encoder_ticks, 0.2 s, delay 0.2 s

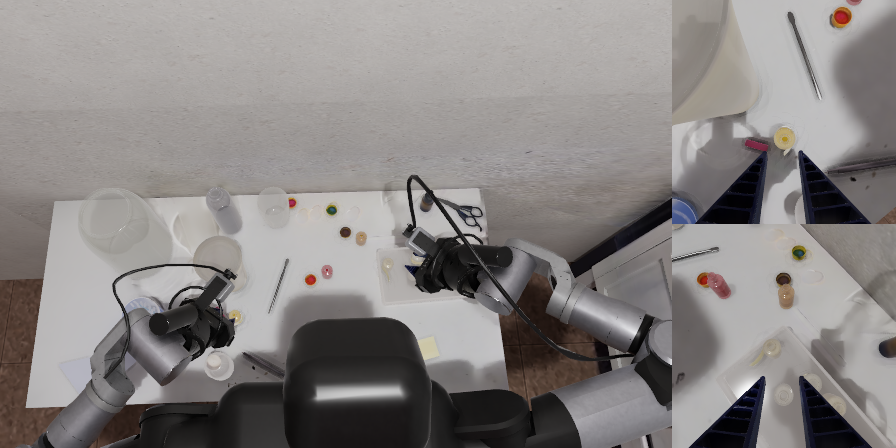R joints -42 -85 53 -127 -73 38 -89, 356 -174 102, 35 50 -79, 81 -58 0, 33. L joints 10 58 -1 -147 52 79 82, 255 222 82, 35 -28 -89, -60 -80 2, 31. Camera 42 -5 1254, 33 -1 -94, -4 -100 0
1571,1077,2648,607,1212,2476,1030,33,2158,2705,2036,371,2645,2949,2980,31

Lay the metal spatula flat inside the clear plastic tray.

1583,1040,2645,636,1146,2446,967,34,2019,2681,1928,371,2617,3060,2902,30
